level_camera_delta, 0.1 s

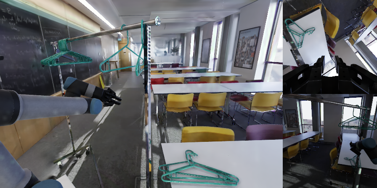R -150 277 802, 84 47 28, 2 -54 84, 23. Camera 723, -1 28 96, 100 3 0

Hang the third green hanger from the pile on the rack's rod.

R487532483488494505499
